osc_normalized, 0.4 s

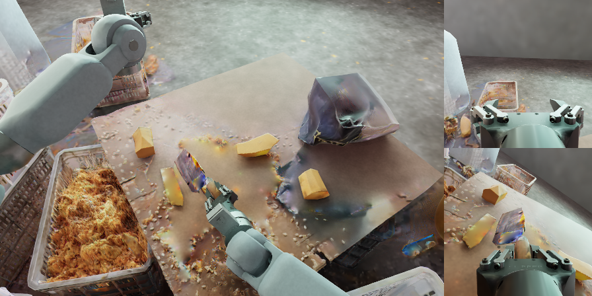R 657 -7 119, 77 47 -43, 64 -62 47, 27. L 907 280 483, 86 41 -29, 43 -90 0, 93. Camera 187 -134 866, 63 13 -76, 20 -98 0

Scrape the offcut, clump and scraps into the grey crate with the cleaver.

[0.061, -0.031, -0.049, -0.025, -0.001, 0.025, 1.00, 0.000, 0.000, 0.000, 0.000, 0.000, 0.000, -0.85]
